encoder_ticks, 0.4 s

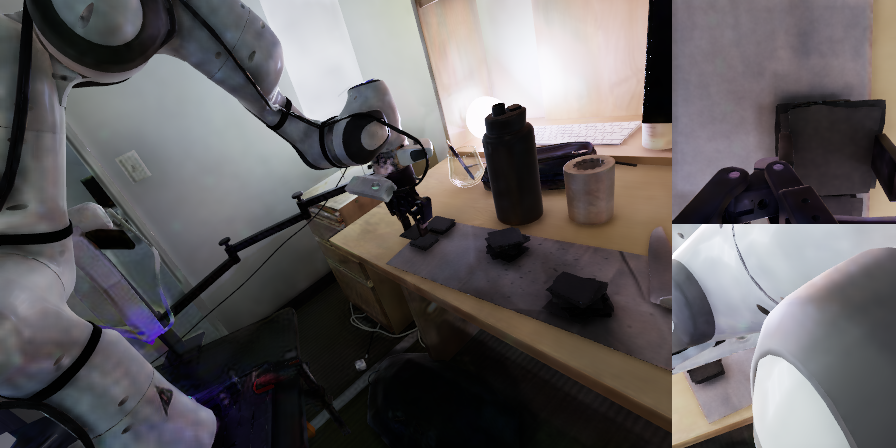R joints 20 35 9 -111 -9 146 10, 544 296 47, 0 0 -100, -38 93 0, 50. Camera 387 -373 457, -1 91 -42, 91 -17 -38
2273,2445,2147,780,1947,3711,2167,50

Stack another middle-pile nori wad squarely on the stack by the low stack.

2269,2487,2145,802,1935,3730,2129,10
